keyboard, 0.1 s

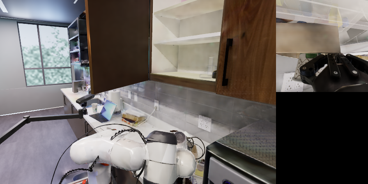R 301 651 1081, 22 65 73, -96 -1 29, 6. Camera 786, 0 21 98, 100 0 0

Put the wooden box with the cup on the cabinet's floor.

> x5
